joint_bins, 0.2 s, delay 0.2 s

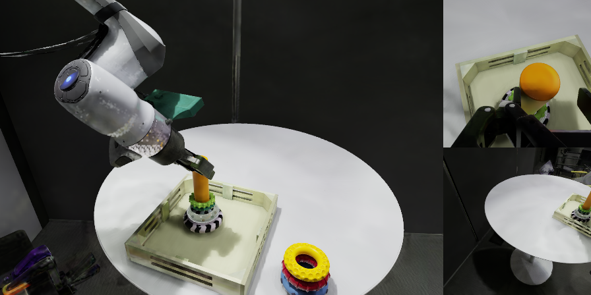R joints 79 22 -76 -144 129 161 61, 531 -47 178, 66 1 -75, 10 -99 7, 65. Camera 175 -487 548, 61 63 -48, 72 -70 0

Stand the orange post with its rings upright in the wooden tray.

2 72 238 145 216 171 13 188
